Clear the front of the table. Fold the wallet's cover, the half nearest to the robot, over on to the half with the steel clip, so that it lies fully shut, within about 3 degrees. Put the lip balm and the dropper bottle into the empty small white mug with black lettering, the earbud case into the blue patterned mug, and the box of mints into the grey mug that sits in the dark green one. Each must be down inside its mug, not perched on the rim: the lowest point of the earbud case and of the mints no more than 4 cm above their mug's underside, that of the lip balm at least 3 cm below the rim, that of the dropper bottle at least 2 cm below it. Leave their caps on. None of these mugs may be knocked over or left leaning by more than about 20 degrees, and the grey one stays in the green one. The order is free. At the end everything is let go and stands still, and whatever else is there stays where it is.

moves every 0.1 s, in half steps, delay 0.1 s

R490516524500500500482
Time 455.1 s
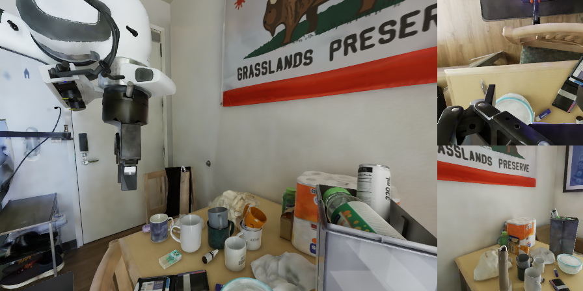C507 R459533325503598481447517583087e350463281

R479532548500500500482
R471546570500500500485
R467554581500502498494
R467556585
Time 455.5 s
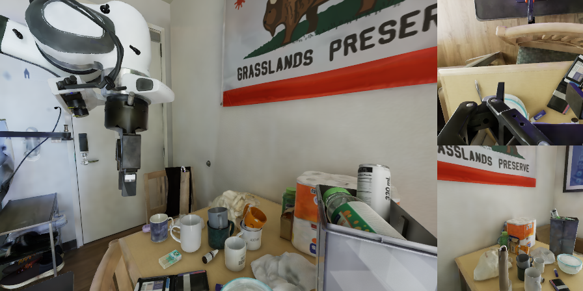C507 R456537330503598481446517582069e351463282

R467554583
R469554581
R469554581
R469554581
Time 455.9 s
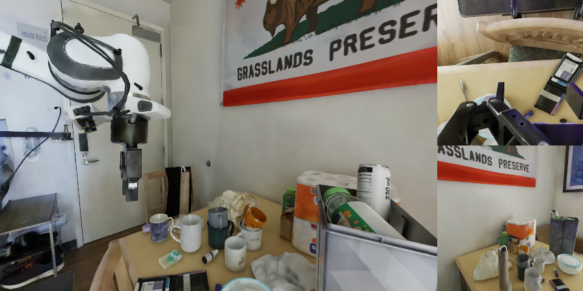C507 R450546344503598481446518582069e354461284

R467554583
R467554583
R467554583
R467554583504502498500
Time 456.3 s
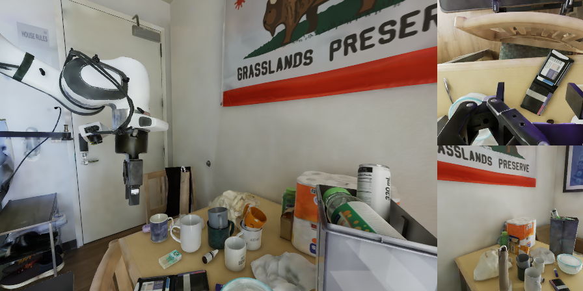C507 R445554355504598481446518582069e358459287

R467554583508502494500
R467554583510502490500
R465554581512502488500
R465554581514504486500
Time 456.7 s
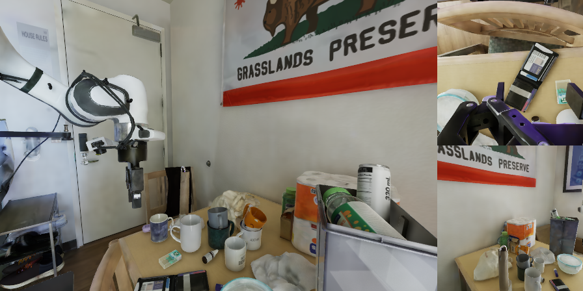C507 R441562368508598484446517582069e362458291

R465554581514504486500
R465554579514504486500
R463554581514504486500
R463554581514502486500
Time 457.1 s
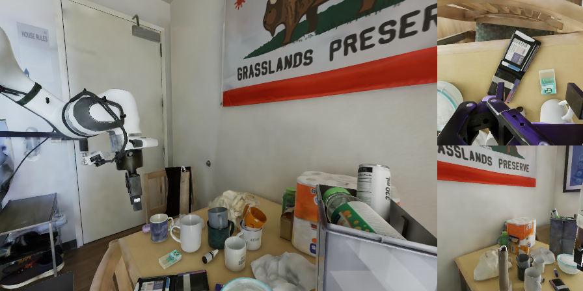C507 R436570380515598491448516584069e364457295

R465556579514502486500
R467556579514502486500
R471556578512502484500
R471556578512502484500
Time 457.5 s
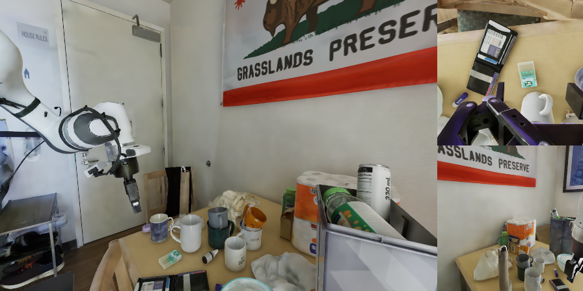C507 R430577392522598498449513585069e367456301

R473556580512502484500
R475554580514502486500
R477554582514502486500
R477552586514502488500
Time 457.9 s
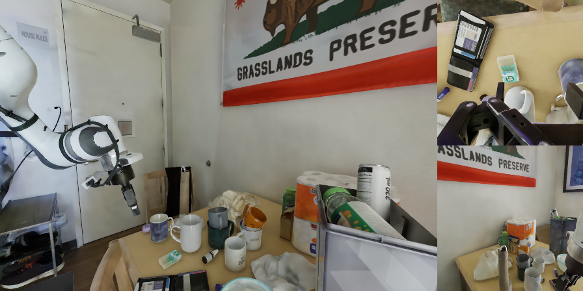C507 R425585402531595504450512586069e373456309

R476552592514502488500
R474554596516504490500
R472554600516504490500
R472556600516504492500
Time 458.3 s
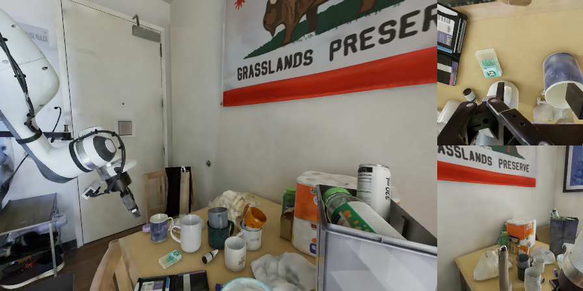C507 R421593413539591511451511586069e383458319

R472556600516504492500
R474556600514504490500
R472556600514504488500
R472556600514502488500
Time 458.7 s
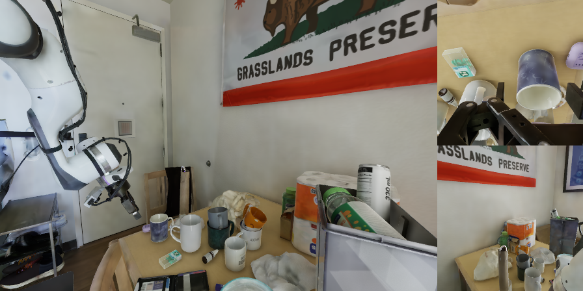C507 R416600425543588518451506587069e395463330

R472558598514502486500
R476554592514502488500
R485542574510504490500
R491536566510504490500
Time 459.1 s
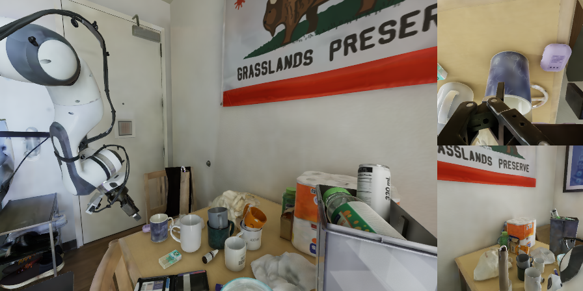C507 R411607435547585523451503587069e401469340

R495528558510502490500
R497524554510502490500
R497520546508502492500
R499516542506502492500
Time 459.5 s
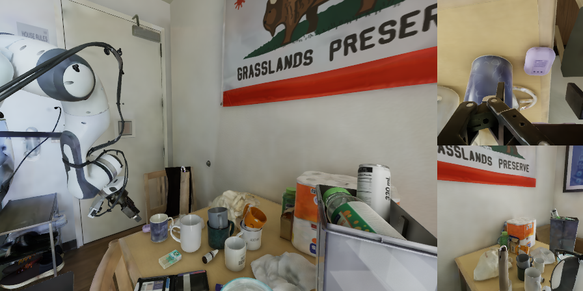C507 R409612442550582526452501588069e404475348

R499512536506502492500
R501510532506502492500
R501510530506502492500
R501510530506500492500
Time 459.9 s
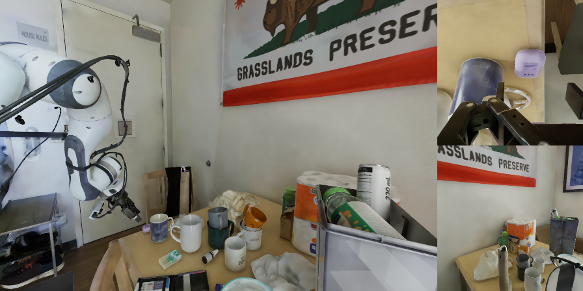C507 R408614445552581527453501588069e404477351

R502508528504500494500
R504504524504500494500
R506502518504502494500
R508498514504502494500
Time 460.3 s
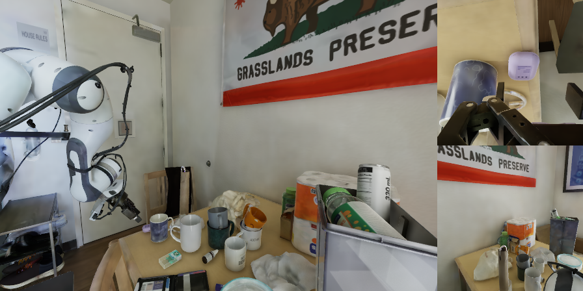C507 R407616447552580528452500588069e404479353

R508496512
R508496512
R508496512
R506498510
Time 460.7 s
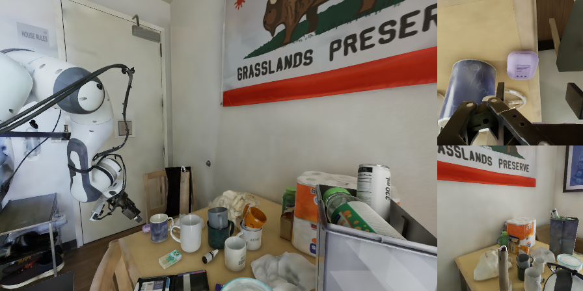C507 R407615448554579529453500588069e404479354

R504498506
hold
hold
hold
